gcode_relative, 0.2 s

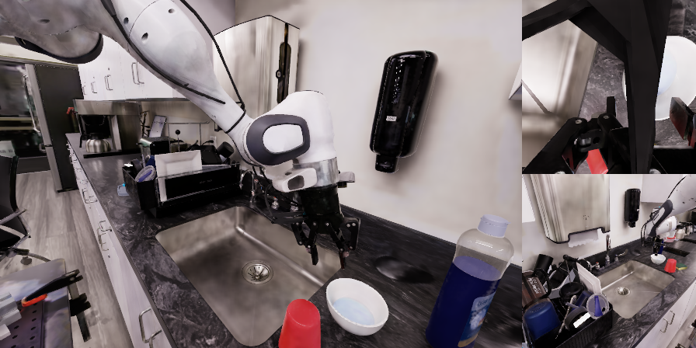R 608 -343 118, 4 -26 -96, 27 -92 26, 51. Camera 233 -516 420, 66 69 -29, 73 -68 4

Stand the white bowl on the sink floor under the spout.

G91 G1 X0.7 Y0.3 Z-0.2 A0.0 B0.0 C-0.2 S50.8
